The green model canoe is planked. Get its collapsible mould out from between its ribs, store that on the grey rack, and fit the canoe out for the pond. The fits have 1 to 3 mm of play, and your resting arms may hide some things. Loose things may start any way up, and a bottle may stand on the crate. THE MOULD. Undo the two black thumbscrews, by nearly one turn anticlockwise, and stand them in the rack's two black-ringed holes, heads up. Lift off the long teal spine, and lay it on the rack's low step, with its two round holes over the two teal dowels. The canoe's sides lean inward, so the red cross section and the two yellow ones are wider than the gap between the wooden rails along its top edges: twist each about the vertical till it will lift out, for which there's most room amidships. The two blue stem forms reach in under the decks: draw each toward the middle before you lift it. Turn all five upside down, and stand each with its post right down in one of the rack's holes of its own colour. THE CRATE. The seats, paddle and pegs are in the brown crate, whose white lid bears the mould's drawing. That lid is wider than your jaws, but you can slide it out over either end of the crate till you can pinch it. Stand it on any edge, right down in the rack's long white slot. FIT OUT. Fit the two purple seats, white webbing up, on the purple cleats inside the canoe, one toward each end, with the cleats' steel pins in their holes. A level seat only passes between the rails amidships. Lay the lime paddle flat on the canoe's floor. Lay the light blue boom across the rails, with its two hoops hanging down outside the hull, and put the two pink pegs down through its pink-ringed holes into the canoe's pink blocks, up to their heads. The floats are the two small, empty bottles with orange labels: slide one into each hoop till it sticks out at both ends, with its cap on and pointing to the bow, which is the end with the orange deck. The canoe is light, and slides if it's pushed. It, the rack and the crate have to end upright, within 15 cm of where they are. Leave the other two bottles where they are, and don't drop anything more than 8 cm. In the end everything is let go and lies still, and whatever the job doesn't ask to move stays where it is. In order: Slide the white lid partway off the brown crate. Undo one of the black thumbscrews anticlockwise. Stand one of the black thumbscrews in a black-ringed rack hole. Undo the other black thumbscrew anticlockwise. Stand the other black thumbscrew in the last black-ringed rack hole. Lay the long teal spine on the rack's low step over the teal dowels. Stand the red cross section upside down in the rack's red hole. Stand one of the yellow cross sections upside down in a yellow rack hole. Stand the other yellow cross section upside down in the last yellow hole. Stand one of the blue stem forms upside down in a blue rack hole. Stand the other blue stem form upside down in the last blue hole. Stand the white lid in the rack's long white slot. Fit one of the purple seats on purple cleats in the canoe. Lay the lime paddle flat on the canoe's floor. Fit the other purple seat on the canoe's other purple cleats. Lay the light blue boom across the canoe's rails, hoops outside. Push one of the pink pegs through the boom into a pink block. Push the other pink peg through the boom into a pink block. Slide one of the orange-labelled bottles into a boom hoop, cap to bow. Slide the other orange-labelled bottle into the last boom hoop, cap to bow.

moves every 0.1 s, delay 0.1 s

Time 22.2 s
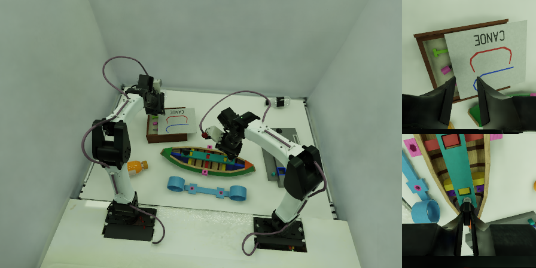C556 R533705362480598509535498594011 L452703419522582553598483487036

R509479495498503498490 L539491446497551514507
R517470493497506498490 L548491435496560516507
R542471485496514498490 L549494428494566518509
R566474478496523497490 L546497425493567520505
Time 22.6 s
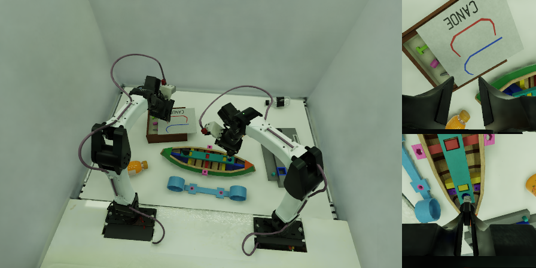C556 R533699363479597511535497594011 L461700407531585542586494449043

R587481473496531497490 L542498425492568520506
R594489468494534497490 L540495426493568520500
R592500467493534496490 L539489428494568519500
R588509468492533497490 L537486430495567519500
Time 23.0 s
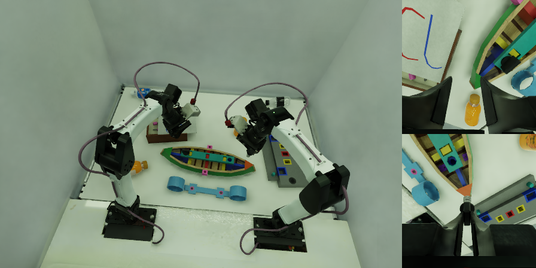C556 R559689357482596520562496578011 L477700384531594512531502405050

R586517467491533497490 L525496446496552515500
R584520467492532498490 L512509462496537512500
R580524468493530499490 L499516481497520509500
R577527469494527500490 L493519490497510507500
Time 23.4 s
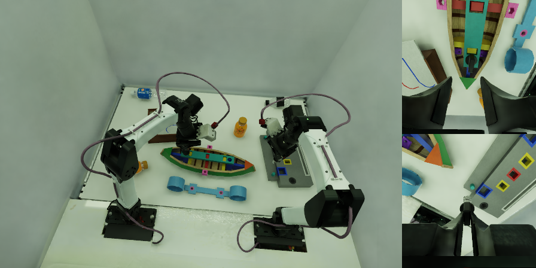C556 R586692350490597522587497549011 L485699371524597500488503401050

R566534474495522500490 L494515493497506505500
R556539480496518500490 L498509495498504503500
R533542487497510501490 L500505496498504502500
R516543493498504501490 L500504496498503502500
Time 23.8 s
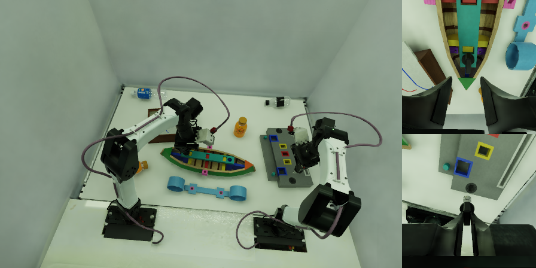C556 R605700343496598521596498527011 L484702370521598498485502401050

R505537497 L500504495498503502500
R502531498 L500504495497503502500
R503520498 L499504495497502502500
R502516496497501501490 L500504495497502502500
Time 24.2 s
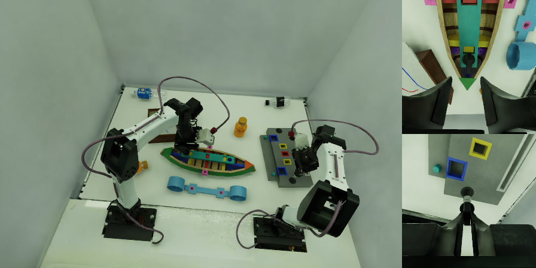C556 R606707343496597522596498528011 L484702370521598498484502401050

R501514493496501502490 L499504495497501502500
R500514491495501502490 L500504495498501502500
R499514490495501502490 L500502497
R499514489494501502490
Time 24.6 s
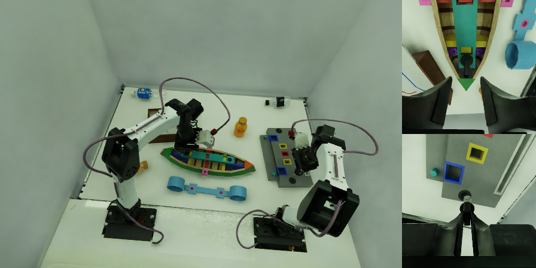C556 R606708345497597524596496528011 L484703369520598496483500402050

R500511490495501502490
R501506494497501501490
R501502496
R500500498
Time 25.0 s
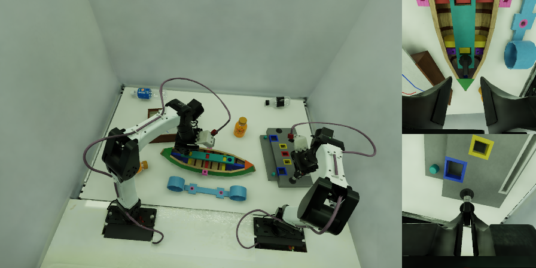C556 R606711342495598520596499527011 L484703369520598496482499402050

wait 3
R500501499 L502503500500503500500
R500503499 L504505500500507500500
R500505499 L506510500500511499500
R500506500 L508515499500513499500
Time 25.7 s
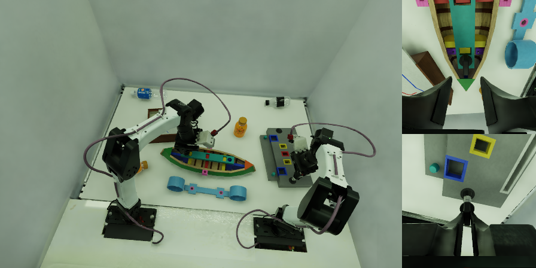C556 R606712341494598519596500527011 L484704369519598495479499402050

R501505501 L507517499500510499500
R502504502 L508517501501507498500
R502503503 L507514503501504497500
R502502503 L507512503502503497500
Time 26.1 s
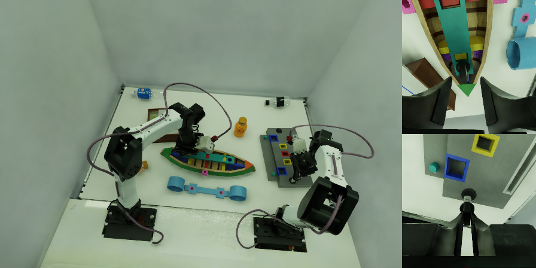C556 R605713341494598518596501527011 L484709368517598492472497404050

R502503503 L507507503501502497500
R501503502 L507504503501502497500
R501502502 L507501503501502497500
R502501502 L506501502501501497500
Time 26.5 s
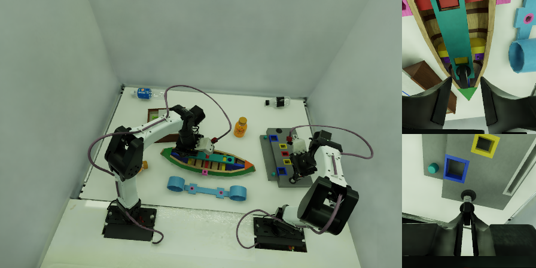C556 R605714341494598519596500527011 L484711368517598493471498404050

R502500503 L506500502501501497500
R502500503 L505500501501501497500
R501500502 L505500501
L504500500
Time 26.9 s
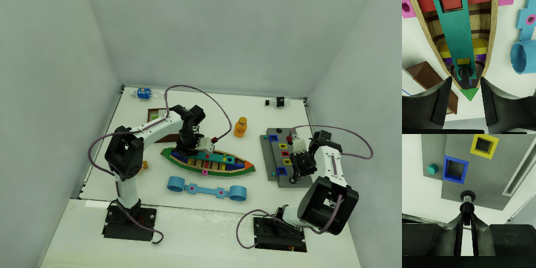C556 R606714342495598519596500527011 L484711369518598494471499404050

L503499499
L502499499
hold
hold
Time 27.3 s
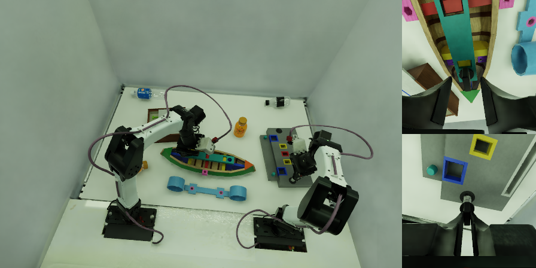C556 R606714342495598520596499527011 L485711369519598493470500405050

hold
hold
R500501499 L499499499500500500460
R500502499 L499499499500500500460
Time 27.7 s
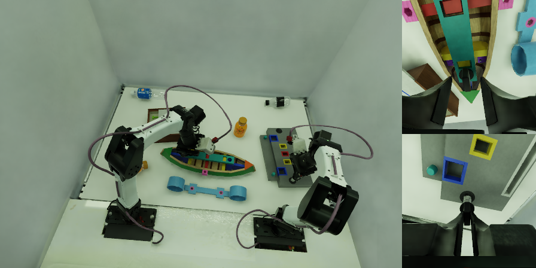C556 R606714342495598520596499527011 L485711369519598493470499405044

R500502500 L499499500500500500461
R501502500 L500499500500500500488
R501502501 L500499500500500500490
R501502500 L499499500500500500490
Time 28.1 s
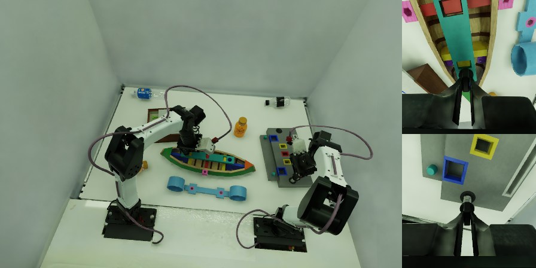C556 R606715342495598520596500527011 L485711369519598493470499405010

R501503500 L499499500500500500490
R501504500 L500499500
R501506501 L500499500
R501507501 L500499500
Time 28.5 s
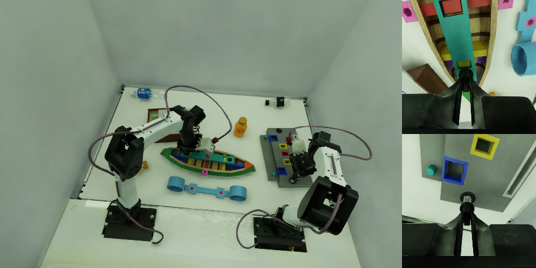C556 R606716341495598520596500527011 L485711369519598493470499405010

R501508501 L500498500500495500490
R501508501 L500498500500491500490
R501506501 L500498501500477500490
R501503501 L501498502500465500490
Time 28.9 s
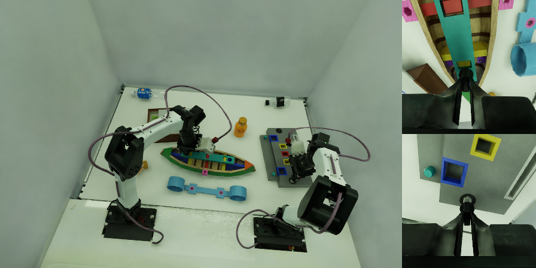C556 R606718341495598520596499527011 L485711369519598493472499404010

L500498503500452500490
L500498505501444500490
L499498505501438500490
L498498505501435500490
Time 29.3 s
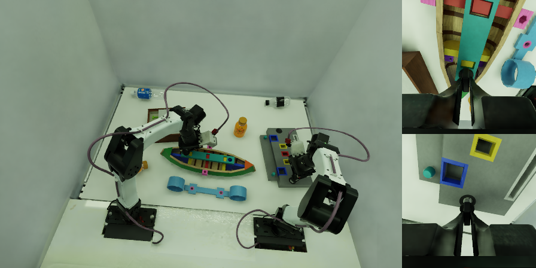C556 R606718342495598520596500527011 L486711369520598500510498401010

L498498506501433500490
L497497506501433500490
L497497506502432500490
L496497506502432500490
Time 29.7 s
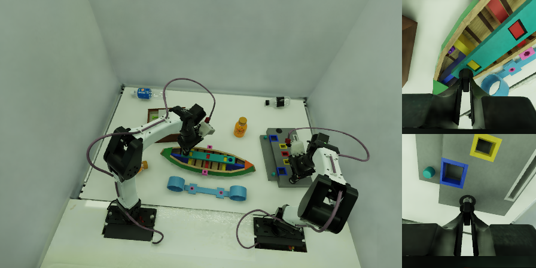C556 R606718342495598520596500527011 L486711370514598511568499426010

L495497506502431500490
L495497506502431500490
L494497506502431500490
L494497505502431500490
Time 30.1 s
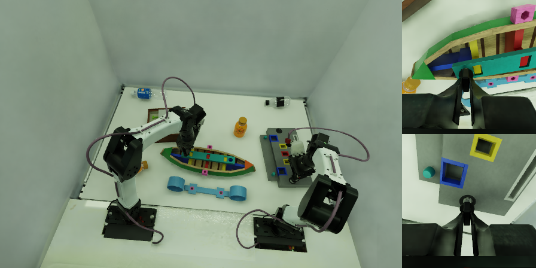C556 R606718342495598520596500527011 L485711370504598518597500476010

L493497505501431500490
L494497504501431500490
L494497504501431500490
L494498505501431501490
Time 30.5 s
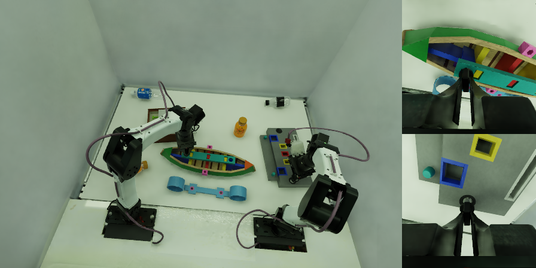C556 R606718342495598519596500527011 L484711369496598518596499527010

L493498506501434502490
L494498506501436502490
L494499506501445503490
L494499507501451503490
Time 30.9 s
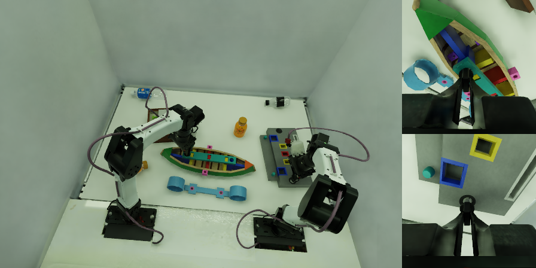C556 R606718342495598519596500527011 L484710368487599511566500575011

L494499507501463503490
L494499507501472503490
L495499507502481503540
L495500508502487503540
